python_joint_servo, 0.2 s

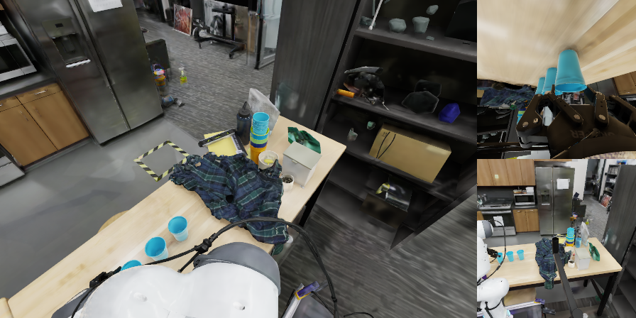R joints -2 15 24 -127 -70 122 132, 562 59 104, 34 -63 -69, 88 48 0, 73. Camera 142 37 904, 40 -56 -73, -80 -59 1
arm.servo_j([-0.039, 0.269, 0.415, -2.224, -1.228, 2.131, 2.311])
arm.gripper.move(0.073)

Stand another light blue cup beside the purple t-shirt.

arm.servo_j([-0.037, 0.274, 0.420, -2.232, -1.230, 2.153, 2.307])
arm.gripper.move(0.060)
